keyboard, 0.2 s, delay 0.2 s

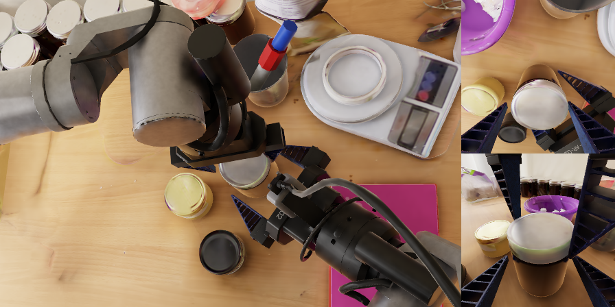R -168 699 181, -78 20 59, 61 0 80, 95. L -177 653 187, -1 100 1, 99 1 11, 87. Camera 740, -27 92 28, 96 28 0

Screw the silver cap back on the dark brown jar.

R> d6 r3 s5 L> r7 s1
